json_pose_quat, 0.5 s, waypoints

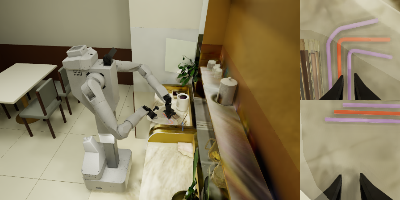R 501 123 16, 52 40 -76, 61 -79 0, 25. L 641 100 38, 13 -18 -98, -81 -58 0, 15. Base. Camera 605 -1500 1355, -8 82 -56, 99 10 0
{"right": {"position": [0.501, 0.123, 0.016], "rotation": [0.114, -0.887, -0.301, -0.331], "gripper": 0.025}, "left": {"position": [0.641, 0.100, 0.038], "rotation": [0.049, 0.884, -0.455, 0.098], "gripper": 0.015}, "base": [0.000, 0.000, 0.000]}

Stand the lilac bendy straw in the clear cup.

{"right": {"position": [0.500, 0.123, 0.013], "rotation": [0.110, -0.890, -0.302, -0.325]}, "left": {"position": [0.641, 0.096, 0.025], "rotation": [0.052, 0.884, -0.452, 0.103], "gripper": 0.016}}
